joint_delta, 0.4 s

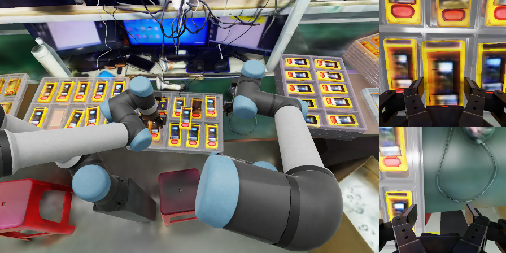R joints -198 -113 140 -117 -90 -13, 312 -264 137, 0 0 -100, -8 -100 0, 68. L joints -236 -102 141 -128 -90 -51, 289 121 93, 0 0 -100, -7 -100 0, 55. Camera -171 -40 925, 48 -1 -88, -3 -100 0

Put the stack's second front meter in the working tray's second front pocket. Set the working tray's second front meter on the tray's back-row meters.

R477490501508500477499 L495503500496500497489
